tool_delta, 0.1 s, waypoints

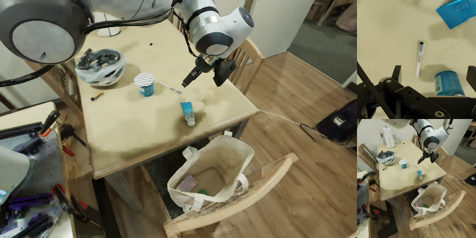R 50 493 621, -42 87 27, -56 -1 -83, 88. Camera 605, 0 78 63, 100 -1 0

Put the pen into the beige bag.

R504493505502499500500
